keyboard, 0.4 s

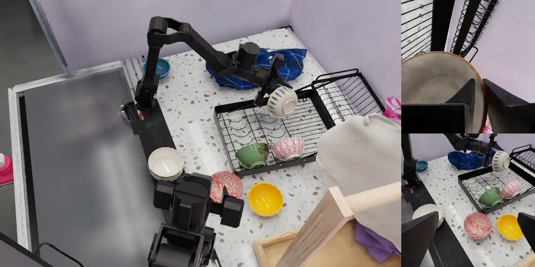R 11 708 335, 23 51 83, 97 -1 -26, 83. L 302 876 780, 93 21 -31, 33 -85 41, 6. Camera 1065, 0 83 56, 100 0 0

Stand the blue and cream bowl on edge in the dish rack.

L> f13 s39 k8 e4 j1 x6
